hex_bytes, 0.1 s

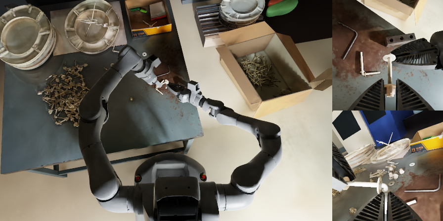R 7 1271 630, -76 29 57, 64 42 64, 5. L -48 1211 603, 35 93 6, 66 -21 -72, 21. Camera 1389, 0 94 34, 100 0 0

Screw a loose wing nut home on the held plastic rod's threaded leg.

800800800800800800FFF8137FE801800800800E0C
